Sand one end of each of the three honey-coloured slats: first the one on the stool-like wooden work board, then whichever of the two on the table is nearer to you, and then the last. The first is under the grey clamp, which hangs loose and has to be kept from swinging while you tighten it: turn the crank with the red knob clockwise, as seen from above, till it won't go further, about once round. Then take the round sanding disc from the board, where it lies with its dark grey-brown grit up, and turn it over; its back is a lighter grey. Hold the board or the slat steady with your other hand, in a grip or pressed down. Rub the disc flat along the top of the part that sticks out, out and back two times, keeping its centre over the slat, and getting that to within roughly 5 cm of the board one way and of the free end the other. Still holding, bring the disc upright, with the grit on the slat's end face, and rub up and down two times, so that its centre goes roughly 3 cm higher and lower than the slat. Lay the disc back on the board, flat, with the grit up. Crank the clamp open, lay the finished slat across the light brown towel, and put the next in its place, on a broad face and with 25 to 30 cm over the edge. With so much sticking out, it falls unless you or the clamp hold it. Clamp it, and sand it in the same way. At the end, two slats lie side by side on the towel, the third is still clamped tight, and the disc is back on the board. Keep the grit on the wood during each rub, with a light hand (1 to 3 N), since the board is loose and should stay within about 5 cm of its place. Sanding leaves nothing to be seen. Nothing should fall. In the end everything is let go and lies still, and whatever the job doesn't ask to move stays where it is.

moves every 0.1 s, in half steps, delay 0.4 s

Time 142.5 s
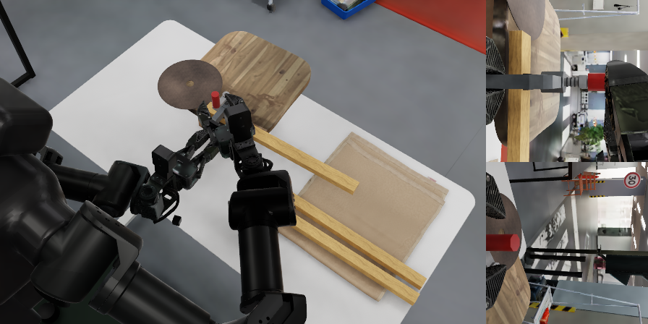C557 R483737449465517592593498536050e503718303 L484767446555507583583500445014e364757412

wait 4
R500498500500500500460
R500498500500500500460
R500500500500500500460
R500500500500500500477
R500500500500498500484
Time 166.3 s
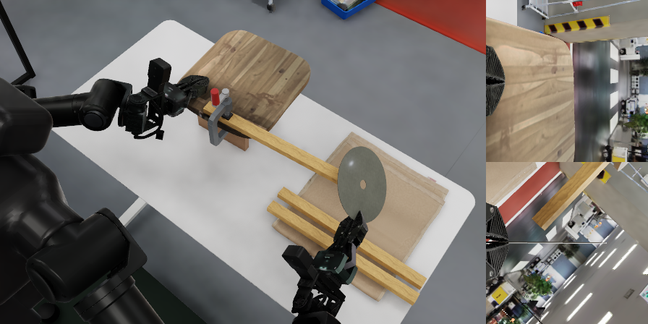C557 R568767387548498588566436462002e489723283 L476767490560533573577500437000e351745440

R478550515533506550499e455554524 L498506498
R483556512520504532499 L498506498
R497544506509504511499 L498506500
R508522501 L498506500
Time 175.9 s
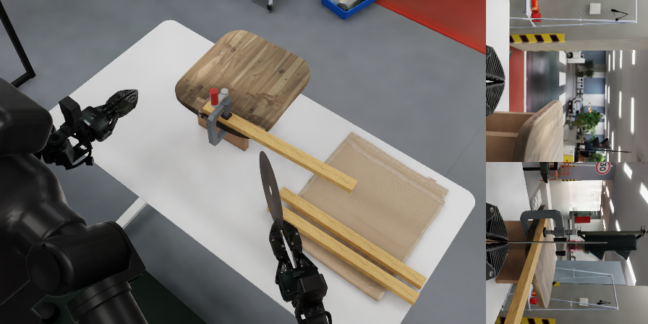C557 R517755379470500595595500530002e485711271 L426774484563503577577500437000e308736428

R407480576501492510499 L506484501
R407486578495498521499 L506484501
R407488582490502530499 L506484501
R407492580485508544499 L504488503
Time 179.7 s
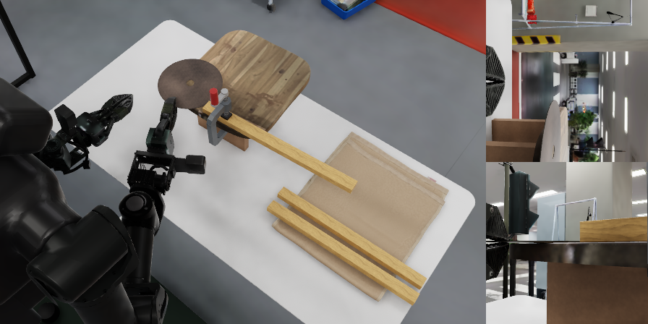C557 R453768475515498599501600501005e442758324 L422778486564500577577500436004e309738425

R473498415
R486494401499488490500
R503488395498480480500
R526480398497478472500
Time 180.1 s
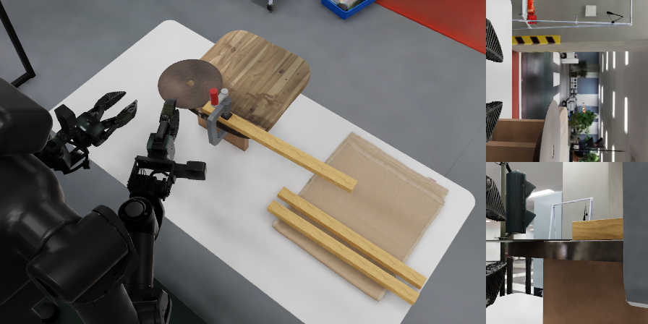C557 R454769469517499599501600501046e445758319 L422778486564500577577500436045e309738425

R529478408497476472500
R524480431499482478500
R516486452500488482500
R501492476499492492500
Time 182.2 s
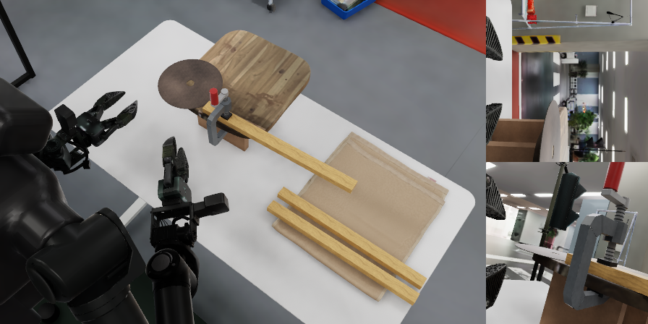C557 R458764436495500600526597501048e470742288 L422778486564500577577500436048e309738425

done
